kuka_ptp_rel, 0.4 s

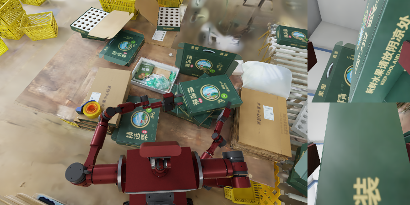R joints 96 -103 -52 -106 21 16 56, 494 -587 233, 85 -53 0, 1 1 -100, 88. L joints 5 100 37 -50 108 37 -138, 549 -216 281, 20 -98 0, -25 -5 -97, 87. Camera -113 31 1389, 50 -2 -86, -5 -100 0

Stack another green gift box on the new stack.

R: PTP_REL {A1 0.05, A2 -0.01, A3 0.00, A4 0.52, A5 -0.07, A6 -0.28, A7 -0.37}
R: GRIP(24.2)
L: GRIP(85.8)
